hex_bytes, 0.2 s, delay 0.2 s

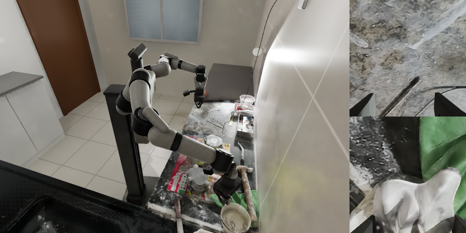R 210 697 435, 5 99 -9, 74 3 67, 52. L 165 657 1100, 0 100 0, 10 1 99, 42. Base. Camera 803, 0 56 83, 100 0 0

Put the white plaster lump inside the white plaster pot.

79183786F7CC8107DA773800800800800800800876800800800
